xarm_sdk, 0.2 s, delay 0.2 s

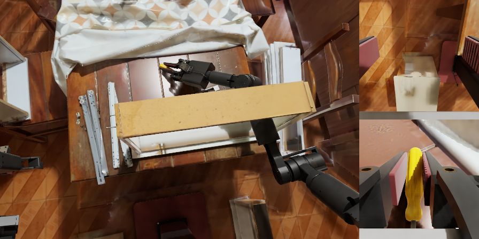R 726 -35 21, 52 63 -58, 81 -57 11, 16. L 372 471 127, 0 -1 -100, 4 -100 1, 86. Camera 259 60 994, 23 -12 -97, -15 -99 8
right.set_servo_cartesian([726.3, -35.1, 20.6, 169.1, -53.6, 63.9])
right.set_gripper_position(163)
left.set_servo_cartesian([372.3, 470.7, 126.6, 179.5, 0.1, 2.3])
left.set_gripper_position(850)

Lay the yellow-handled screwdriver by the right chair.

right.set_servo_cartesian([724.4, -34.8, 35.8, 169.1, -53.5, 64.3])
right.set_gripper_position(0)
left.set_servo_cartesian([372.4, 470.7, 126.7, 179.5, 0.1, 2.3])
